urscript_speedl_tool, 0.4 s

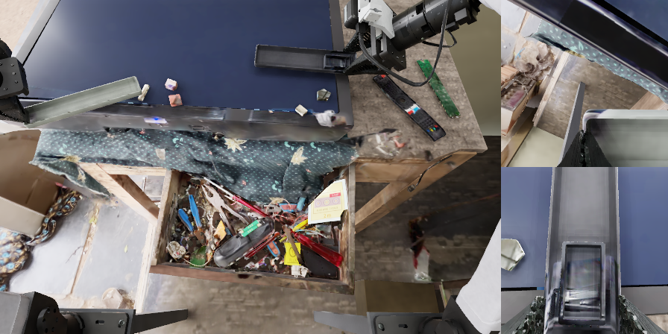R 194 401 424, -60 78 19, 8 -17 98, 47. L -390 393 286, -9 99 7, 90 5 43, 1. Camera 552, 0 90 43, 100 0 0

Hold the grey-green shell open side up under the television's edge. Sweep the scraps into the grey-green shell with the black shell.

speedl(in_tool([-0.006, -0.002, -0.013, -0.04, 0.01, -0.05]), a=5) # right
rq_move(246) # right
speedl(in_tool([-0.109, 0.179, 0.013, -0.09, -0.01, 0.57]), a=5) # left
rq_move(255) # left
